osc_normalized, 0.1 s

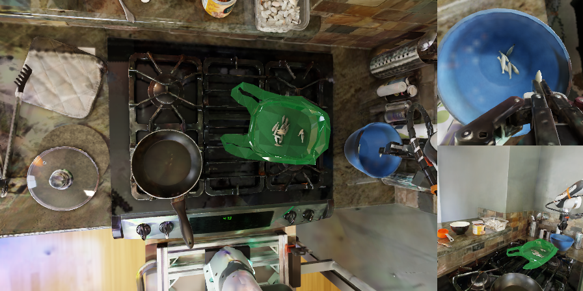R 424 -465 157, -1 0 -100, 26 96 0, 4. Camera 452 209 770, -1 -21 -98, 0 -98 21

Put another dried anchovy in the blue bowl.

[-0.008, -0.028, -0.087, -0.001, -0.005, -0.007, 0.99]
